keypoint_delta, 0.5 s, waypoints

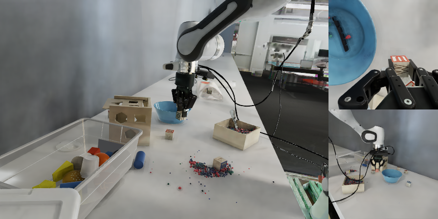R 96 283 873, 2 100 0, 54 -1 -84, 30. Camera 363, 3 30 95, 100 -9 0

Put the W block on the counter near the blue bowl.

R588506537526500480470501522
